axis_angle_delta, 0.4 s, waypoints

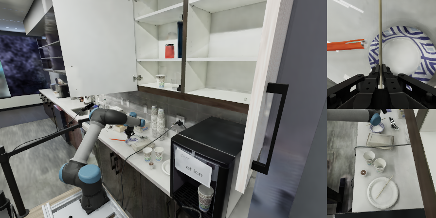R 603 513 83, -11 24 -97, 41 -87 -26, 5. Camera -248 -848 890, 69 66 -29, 69 -72 0

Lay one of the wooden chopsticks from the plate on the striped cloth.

position: -0.1 -0.1 -2.6; rotation: -0.20 0.96 -0.18 0.1; gripper: 0.0
